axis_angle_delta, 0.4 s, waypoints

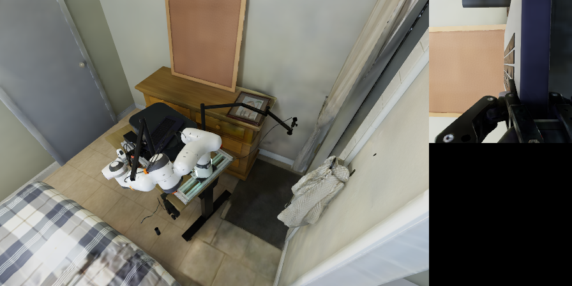R -371 -176 204, -5 100 1, -1 1 -100, 26. Camera 652 -603 1281, -46 51 -73, 74 67 0

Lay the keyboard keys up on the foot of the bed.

position: -2.4 -10.7 3.8; rotation: 0.17 -0.03 0.98 15.0; gripper: 0.0
